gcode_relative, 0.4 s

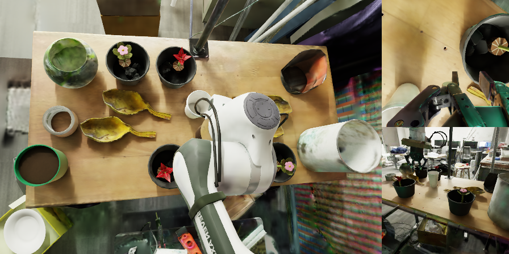R 498 58 164, -10 12 -99, -53 83 15, 30. Camera 444 211 842, 16 -21 -97, -2 -98 21

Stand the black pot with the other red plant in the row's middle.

G91 G1 X-8.0 Y-3.1 Z-0.1 A0.5 B0.4 C-0.6 S30.4
